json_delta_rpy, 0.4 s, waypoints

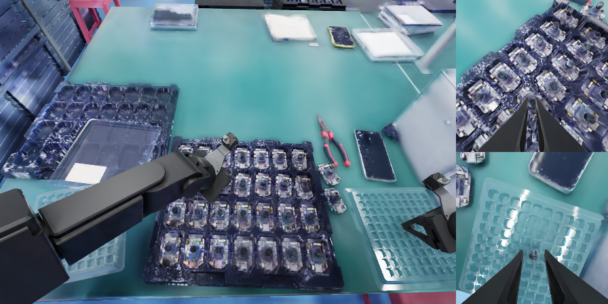R 457 -466 28, 33 11 -94, 32 -95 0, 36. L 575 -28 42, 38 -46 -80, -76 -65 1, 12. Camera 330 -21 518, 55 -4 -83, -2 -100 3

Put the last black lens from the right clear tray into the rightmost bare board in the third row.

{"right": {"position": {"x": 0.0, "y": -0.1, "z": 0.0}, "rotation": {"roll": 0.0, "pitch": 0.1, "yaw": -0.1}, "grip": 0.35}, "left": {"position": {"x": 1.4, "y": 5.7, "z": -1.6}, "rotation": {"roll": 1.1, "pitch": -0.3, "yaw": -16.9}, "grip": 0.06}}
